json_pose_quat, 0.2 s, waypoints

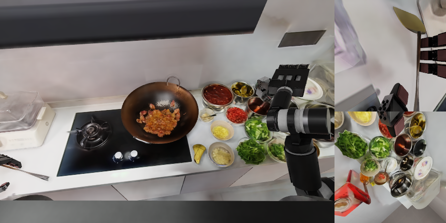R 625 -500 381, 77 12 -63, 13 -99 -3, 117, tips -37 85 166, 69 210 227, 65 238 202, 65 257 170. L 344 814 52, 29 -84 -46, -84 -45 31, 80, tips -25 -97 159, -6 -181 187, -13 -202 161, -13 -220 132. Base. Camera 112 -1 908, 62 0 -79, 0 -100 0
{"right": {"position": [0.625, -0.500, 0.381], "rotation": [0.043, -0.900, -0.051, -0.431], "gripper": 0.117, "thumb": [-0.037, 0.085, 0.166], "index": [0.069, 0.210, 0.227], "middle": [0.065, 0.238, 0.202], "ring": [0.065, 0.257, 0.170]}, "left": {"position": [0.344, 0.814, 0.052], "rotation": [0.373, 0.772, -0.366, 0.363], "gripper": 0.080, "thumb": [-0.025, -0.097, 0.159], "index": [-0.006, -0.181, 0.187], "middle": [-0.013, -0.202, 0.161], "ring": [-0.013, -0.220, 0.132]}, "base": [0.000, 0.000, 0.000]}

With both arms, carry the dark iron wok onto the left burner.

{"right": {"position": [0.626, -0.499, 0.382], "rotation": [0.044, -0.900, -0.051, -0.431], "thumb": [-0.037, 0.085, 0.167]}, "left": {"position": [0.344, 0.815, 0.059], "rotation": [0.373, 0.771, -0.367, 0.363], "index": [-0.007, -0.180, 0.187]}}
